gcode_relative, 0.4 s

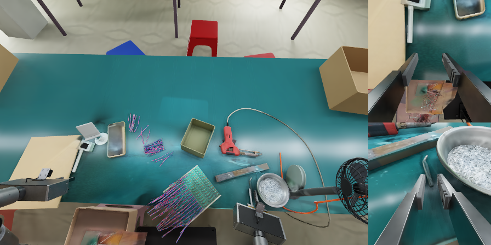R 354 -348 15, 76 -24 -61, -31 -95 0, 17. L 398 401 130, 30 0 -95, -2 -100 -1, 37. Camera 334 -58 767, 43 1 -90, 0 -100 -1

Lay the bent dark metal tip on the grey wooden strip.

T1 G91 G1 X-0.1 Y0.6 Z-1.2 A-0.1 B-0.5 C-0.2 S0.0
T2 G91 G1 X0.0 Y0.0 Z0.0 A0.0 B0.0 C0.0 S36.1
